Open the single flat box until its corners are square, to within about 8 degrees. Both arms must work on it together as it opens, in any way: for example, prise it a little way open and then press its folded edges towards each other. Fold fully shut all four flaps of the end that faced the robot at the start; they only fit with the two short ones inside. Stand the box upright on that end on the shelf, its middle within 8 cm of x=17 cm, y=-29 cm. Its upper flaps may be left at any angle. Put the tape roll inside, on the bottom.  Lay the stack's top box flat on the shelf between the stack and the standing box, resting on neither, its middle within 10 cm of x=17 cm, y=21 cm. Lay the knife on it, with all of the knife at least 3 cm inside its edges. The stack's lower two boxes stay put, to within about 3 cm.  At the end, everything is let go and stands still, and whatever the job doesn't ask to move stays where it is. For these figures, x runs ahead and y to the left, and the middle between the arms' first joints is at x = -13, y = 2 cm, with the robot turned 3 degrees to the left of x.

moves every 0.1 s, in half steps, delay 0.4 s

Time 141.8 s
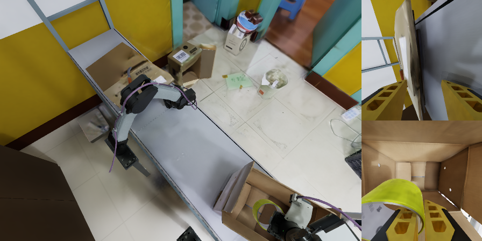C564 R581671239519596522586495449007 L472723400446551567531586459059

R493582501490498510495 L473484529
R496586501489498508495 L471478528504500501500
R492578500489498508495 L476476521
R492584497486500511495 L481458512508500503500
R493590498483500511495 L489440505514500506500
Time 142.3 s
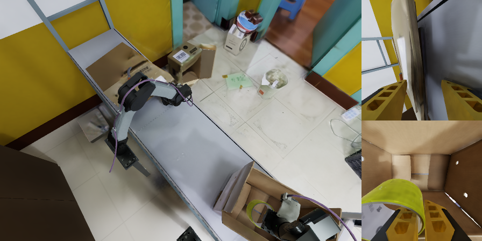C564 R580685239512598518586499449007 L468724406445550567529586459059

R492582497483500511495 L491434503515500505500
R489590494480500514495 L493414501527500513500
R492590494479502512495 L492398500535500522500
R487578493480502511495 L492404500534498523500
R485580493479502512495 L494398497536500523500
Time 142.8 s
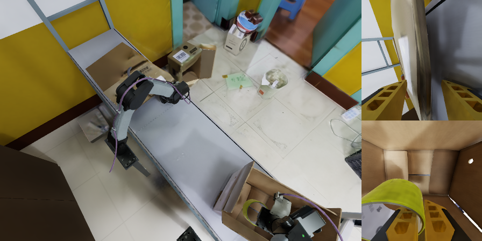C564 R581701240508599514586500450007 L465722409444549567528587459059

R486572491479502512495 L494392500539498523500
R485572490480500514495 L496388501543498522500
R480558488481500512495 L496398501538498516500
R478550485483500511495 L497412503532498510500
R479544487484500510495 L497422503527498505500
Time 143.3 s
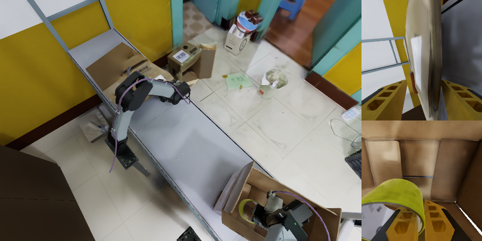C564 R582713241505600508586500450007 L465715409441535572517593468059

R476546487484502512495 L500428503523498503500
R473544484484502512495 L500432503521498502500
R472540485484500512495 L500434503521498499500
R471538484486500511495 L501442504518500499500
R471540484486500511495 L503458503514500500500
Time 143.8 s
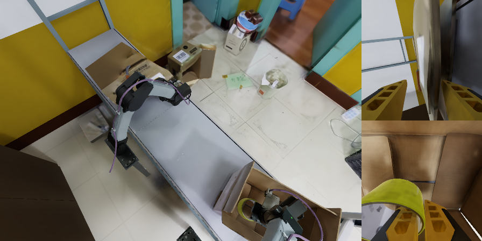C564 R583720242504600506586499450007 L464710409438525575510596475059

R469542482486500511495 L504480501508500500500
R471536484486500511495 L504500501
R471530484487500512495 L503508500
R471524484487500512495 L501510499
R469522482486500514495 L501510499
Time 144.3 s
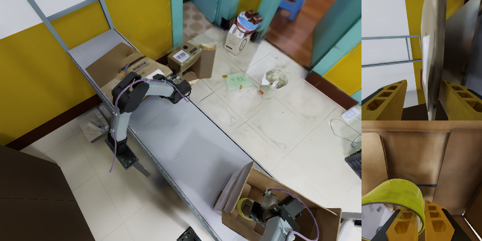C564 R583724242504600505586499450007 L464701409438518576510598485059

R468522481486500514495 L501510499
R468522481486500514495 L500510500
R472518483488500511495 L500510500
R476512484490500510495 L500508500
R482506487493500507495 L500508500
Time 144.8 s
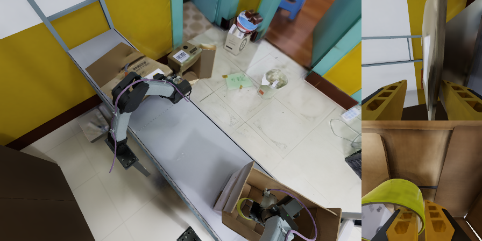C564 R583726242504600505586499450007 L464701409438518576510598485059

R487502493494500506495 L500508500
R492500494 L500508500
R494500497 L500508500
L500508500
L500508500
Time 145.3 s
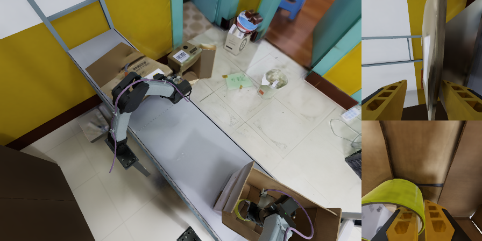C564 R580728240500600500586500450007 L464701409438518576510598485059

L500508500
L500508500
R501500501501500499529 L499508499499500501460
R501500501501500499529 L499506499499500501460
R501500501501500499519 L499504499497500500460
L499502499499500501478
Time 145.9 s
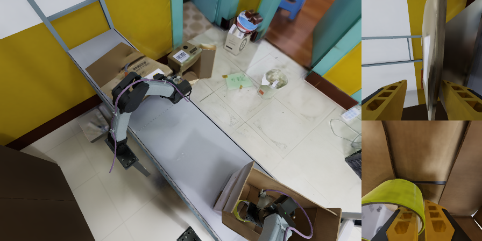C564 R580728240499600499586500450007 L464701409438518576510598485059

L499502499497500503484
L499502499496500504485
L499502499496500504485
R504488501 L499500499496500504490
R504476501 L497500500496500504490
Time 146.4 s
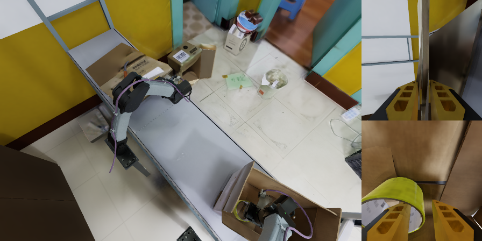C564 R579728240499600499586501450034 L465701409438518576512598487016

R503446500506500494500 L497500500496500504490
R503416500509500494500
R507418502509500492500
R511406506514500489500 L500494497
R507402502516500490500 L504490493497502503490
R504402501517500492500 L506488492
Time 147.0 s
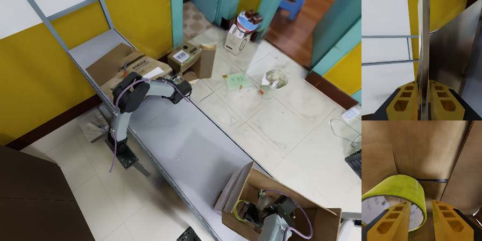C564 R578725239498600498586501450034 L465702409438518576512598487016

R507390504520500489500 L514478483500506500490
R504388504520498489500 L524466476501508499490
R501396504519496490500 L527460474503510497490
R500392503517496492500 L537454467504512493490
R499390501517496495500 L540452458507514490490
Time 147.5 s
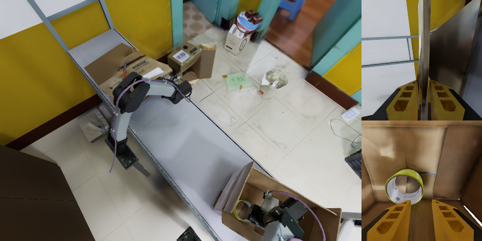C564 R579711239505600505586499449034 L465701408438518576508598483015

R499394501514498495500 L539450460509514489490
R497392500516498493500 L545450451510516487490
R493390498513496493500 L545448448510516487490
R493394498513498493500 L542448448512516486490
R492392497516496488500 L543450444512518486490
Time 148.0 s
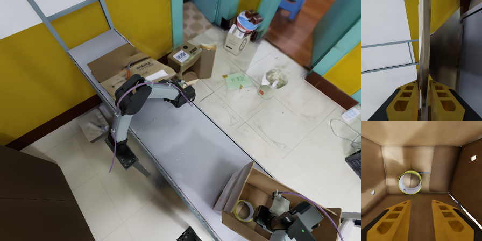C564 R580696240509599511586498449034 L471699403443518580503598480016

R489394494517498483500 L544454439512520489490
R489396491519498479500 L543454441512520489490
R490390493522496474500 L545454437513522488490
R492388494522496471500 L545456434513522488490
R493392496522496471500 L542456437512522489490
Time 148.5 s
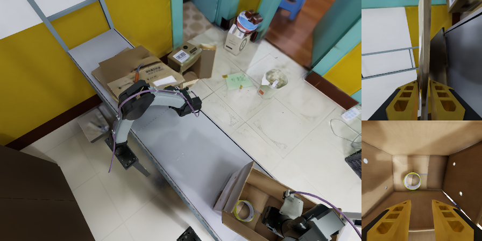C564 R581678240513598517586497449034 L482698390455521587501597477016

R494392497522496468500 L539456434513524490490
R496392496525496465500 L538460433511524492490
R496394496523496464500 L535462436511524495490
R496416499519496471500 L532462433511526495490
R499440501514496480500 L530464430511526495490
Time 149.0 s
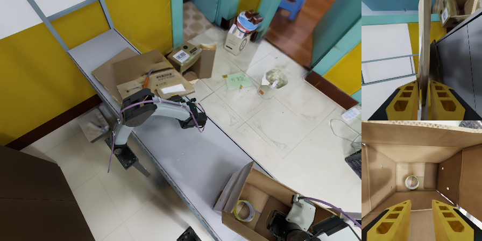C564 R580662239526593525585490448034 L493697376470522593501597477016

R500460503510496487500 L527466433511526495490
R501468501509496489500 L523468428510526496490
R503468503509496489500 L518470427510528496490
R504468504509496489500 L514472428509526497490
R503470503509496489500 L510476427509528497490
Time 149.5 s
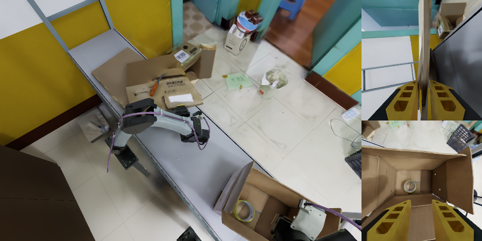C564 R579652238536588531583485447034 L501696360487522597499597478016

R501480501506498492500 L503480425510528499490
R501488501503498494500 L500484431508526500490
R501490501 L494490428510526502490
R503494503 L489498428510526502490
R503496503 L487502432510526504490
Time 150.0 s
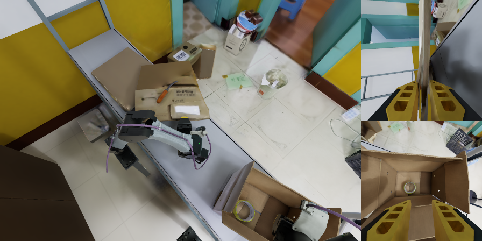C564 R579650238538586534584484448034 L506696344505522597498598478016

R504498501 L484510432511526506490
R504498501 L483512430511526506490
L481512435511526506490
L480514433510526504490
L479516432508526503490
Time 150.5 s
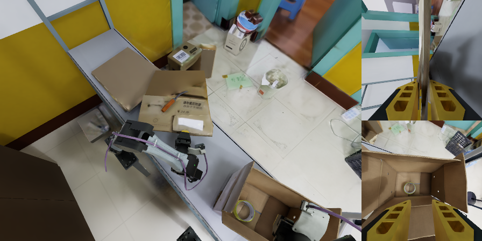C564 R579649238539585535584483448034 L507697326523522595497598479016

L480520436507524502490
L480528436507524502490
L478530440506522500490
L481530446506522500490
L485520470506514500490
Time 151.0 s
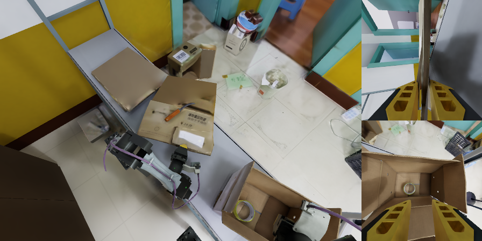C564 R579648238539585535584483448034 L505701310540520590492598482016

L489524486504510499490
L492528494506508500490
L492534497506506500490
L492526500506506500490
L493522501506506500490
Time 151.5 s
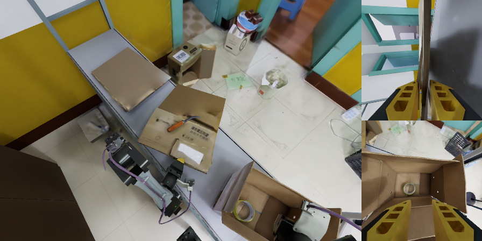C564 R579648238539585535584483448034 L503707298551520584489598483016

L493518504504504499490
L496520504503504497490
L496522504501504496490
L497522506500504494490
L499522504500502494490
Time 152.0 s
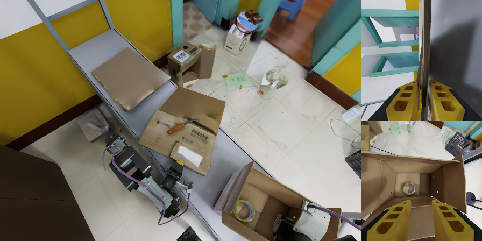C564 R579648238539585535584483448034 L502712297551520584487598485016

L499520504499502493490
L499516504497502491490
L499510504497502491490
L497508503497502491490
L497508503497502491490
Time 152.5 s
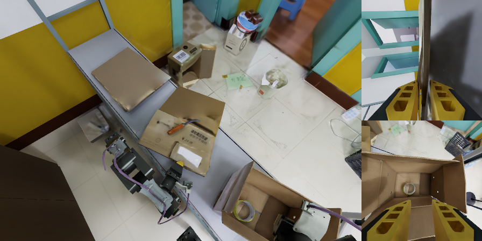C564 R579648238539585535584483448034 L502715297551519584485598487016

L499508504497502491490
L499508504497502491490
L499506501497502491490
L500504500496502493490
L501502499496500493490
L503500497496500493490
L503500497494500494490
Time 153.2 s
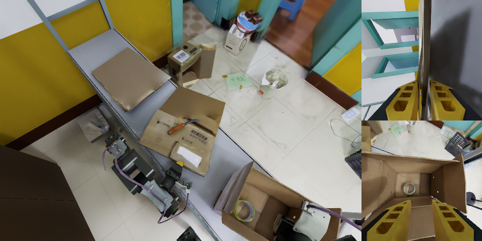C564 R579648238539585535584483448034 L502716298552518584486598488016

L503500497496500496490
L503500497496500496490
L503500497496500496490
hold
hold
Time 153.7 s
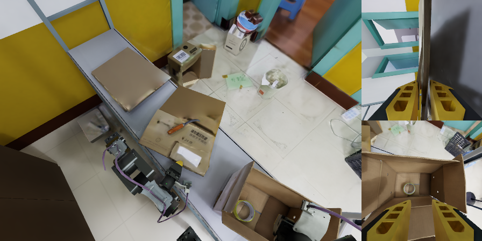C564 R579648238539585535584483448034 L502717298553517583487598488016

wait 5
L497510494486498505525
L494522491473498515525
L492528489464498523519
L487524490464500535500
L487528490465504542500
L485536493468506548500
L475532483475506546500
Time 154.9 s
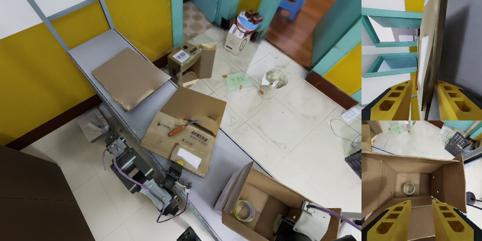C564 R579648238539585535584483448034 L502720297553524581490597478039

L468526473481506541500
L454516464492504535500
L447500454498504530500
L451460458500504525500
L458432479504500527500
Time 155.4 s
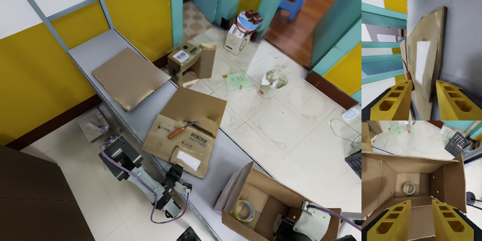C564 R579648238539585535584483448034 L501725292549551570479586453039

L462406504505496528500
L466382511505496528500
L467406515507498524500
L467442523511500526500
L466476530515500527500
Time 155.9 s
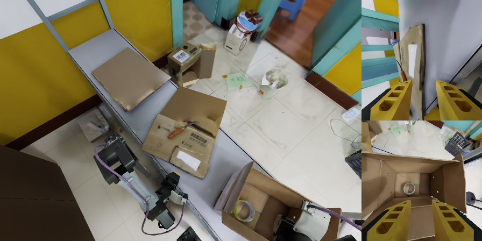C564 R579648238539585535584483448034 L497720281549558564473581447039

L468488525515500527500
L473488524515502524500
L476488521514502523500
L478488518511502520500
L484488515510502516500
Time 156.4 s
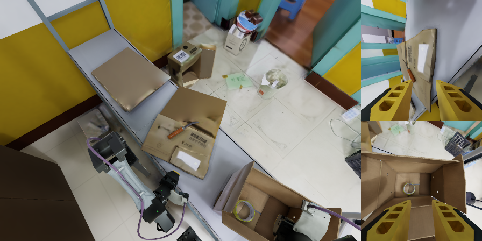C564 R579648238539585535584483448034 L496710280548561563473579444039

L488488511508502511500
L493490510507502507500
L496492507
L499496504
hold
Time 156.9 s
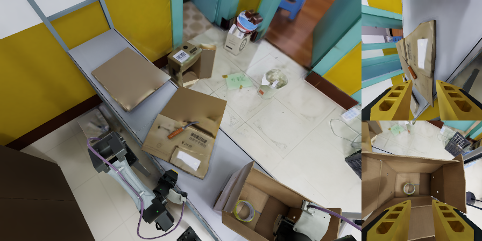C564 R579648238539585535584483448034 L493709282543562566467578448039

hold
hold
hold
hold
hold
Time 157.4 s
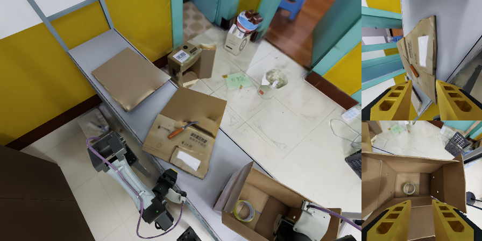C564 R579648238539585535584483448034 L493708283542562567465579450039

hold
hold
hold
hold
hold
